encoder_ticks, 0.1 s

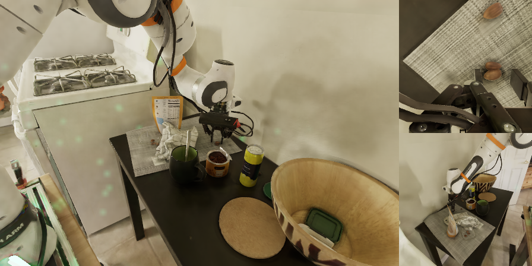R joints -1 44 4 -99 1 149 -30, 691 31 21, 10 5 -99, -50 86 0, 41. Camera 105 -426 519, 61 59 -53, 72 -70 5
2032,2551,2089,927,2055,3744,1706,41

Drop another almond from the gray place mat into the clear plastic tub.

2029,2561,2091,930,2063,3757,1695,41
